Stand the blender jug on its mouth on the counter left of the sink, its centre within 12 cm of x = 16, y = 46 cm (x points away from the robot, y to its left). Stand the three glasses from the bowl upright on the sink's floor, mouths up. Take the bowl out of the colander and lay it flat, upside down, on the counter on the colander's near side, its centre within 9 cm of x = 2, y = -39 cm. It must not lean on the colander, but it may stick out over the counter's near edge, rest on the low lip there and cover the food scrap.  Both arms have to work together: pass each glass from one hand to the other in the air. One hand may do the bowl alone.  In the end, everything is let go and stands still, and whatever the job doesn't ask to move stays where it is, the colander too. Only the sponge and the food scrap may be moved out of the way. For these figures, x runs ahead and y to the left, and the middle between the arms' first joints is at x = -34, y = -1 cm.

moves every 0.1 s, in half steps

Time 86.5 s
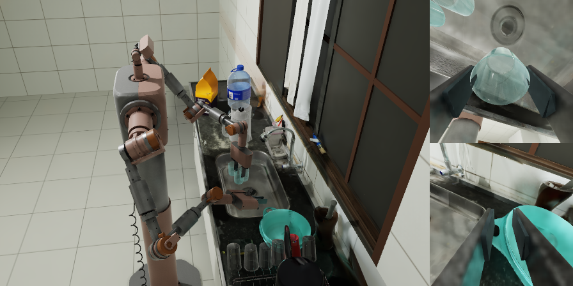C535 R563798569586536537547475415020e457766470 L538824649497600497559500419054e483755709

R518496474e499494492
R518496476498502500500
R514498478
R508498485498502500500
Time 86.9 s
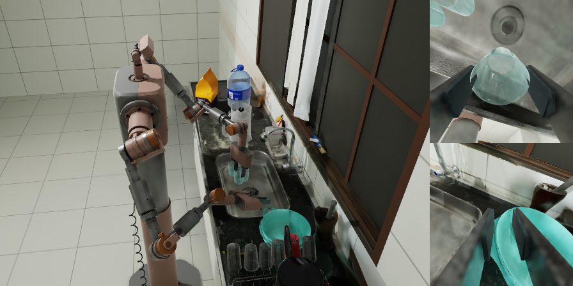C535 R566796566586535536546474415020e457765469 L538824649497600497559500419054e483755709

R507504493
R508510499
R508514501
R508514501
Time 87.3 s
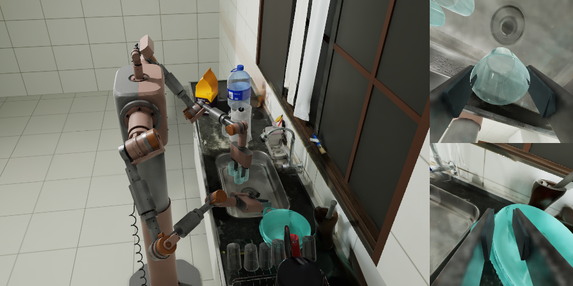C535 R567799564586536535546473415020e457765469 L538824649497600497559500419054e483755709

R508512503
R504506501
hold
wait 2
R504506503 L499508508
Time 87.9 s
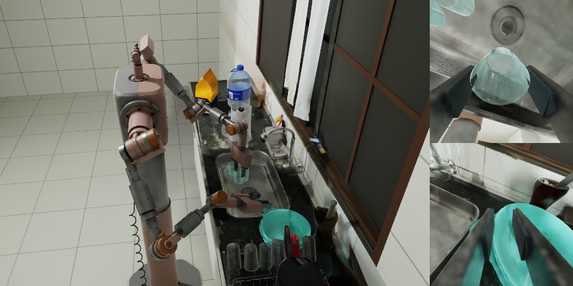C535 R568800564586536535546473415020e458766470 L538824648497600497559500419054e483755709

R505512505 L498518516
R505510505 L498516514
R505510505 L498518516
R506512503 L498520516
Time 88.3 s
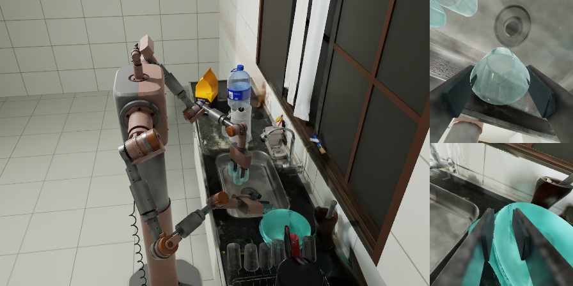C535 R569802565586536535546473415020e458767471 L537828651496600498559500419054e482757711

R504512503 L498516516
R506512503 L498516516
R507512505 L497520518502500498500
R506510503 L498518516e486516502
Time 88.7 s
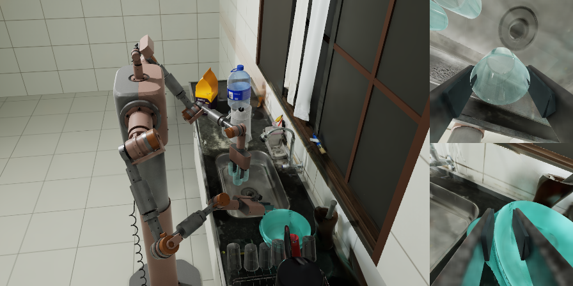C535 R570804566586536535546473415020e459768473 L537832655497600499559501419054e480759713

R506512503500498502500 L496518514e486518502
R508512503 L496520516
R506510503 L498516516
R506510503 L498516514
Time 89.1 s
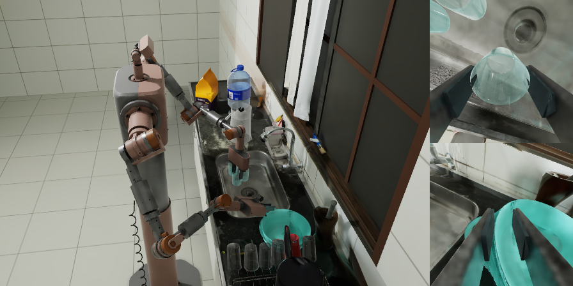C535 R572807566586537536546473416020e460768473 L536836658497600499559501419054e478762715

R505512505 L497518518
R506510503 L498516514
R506508503 L498518516
R506510503 L497520518502500498500
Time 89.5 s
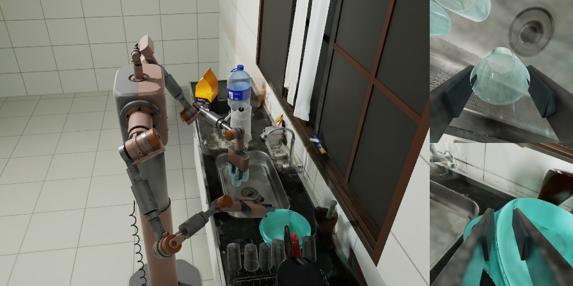C535 R573809567586537536546473416020e460769475 L535839661497600499559501419054e477764717

R506508503 L498516516e486516502
R506508503 L498518514e484516502
R508508503 L496522514
R506506503 L497516510
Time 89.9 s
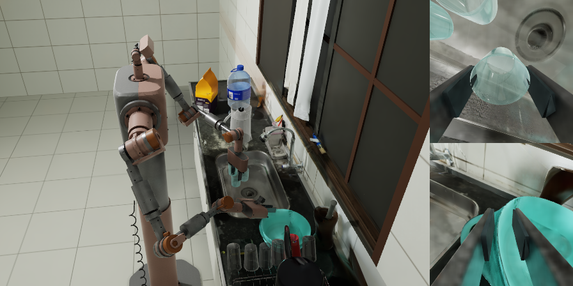C535 R574810568586537536547473416020e461770476 L535843664498600500558501419054e474766718

R506508503 L499518504
R508510503 L500524502
R508512503 L500520500
R506512503 L498518502
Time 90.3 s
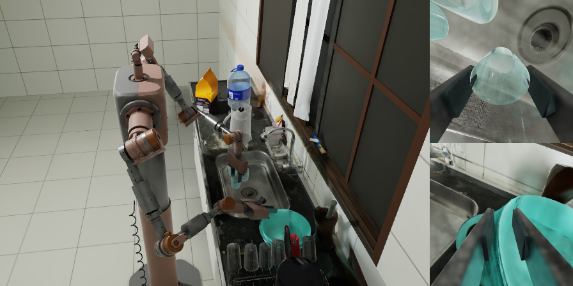C535 R576812568586537536547473416020e461771477 L535847665498600499559501419054e474767718

R504508501500500500480 L500510502500500500525
R500502500500500500480 L502502500500500500525
L500500500500500500509
hold
